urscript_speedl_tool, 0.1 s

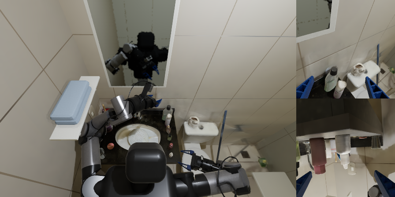R 268 1052 310, -90 23 37, -40 -8 -91, 88. L 59 624 539, 63 40 66, 76 -17 -62, 69. Camera 1114, 1 76 65, 100 -1 0

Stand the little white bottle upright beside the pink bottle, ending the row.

speedl(in_tool([0.006, 0.004, 0.007, 0.00, 0.00, 0.00]), a=5) # right
rq_move(28) # right
speedl(in_tool([0.000, 0.000, 0.000, 0.00, 0.00, 0.00]), a=5) # left
rq_move(79) # left
